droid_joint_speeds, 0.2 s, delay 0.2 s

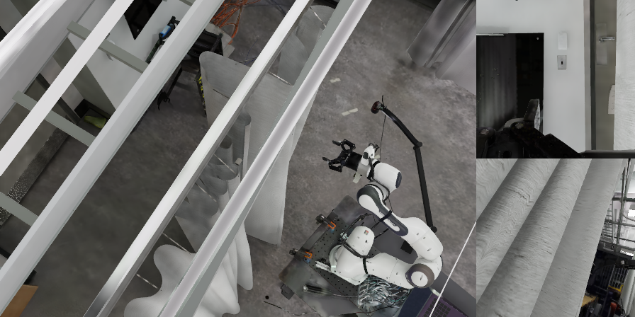R joints 11 -70 -45 -151 -2 153 -42, 394 -238 592, 93 15 -35, -15 99 0, 88. Camera 248 540 2854, 18 -20 -96, -75 -66 0

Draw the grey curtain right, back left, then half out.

[0.00, 0.00, 0.00, 0.00, 0.00, 0.00, 0.01, 0.00]
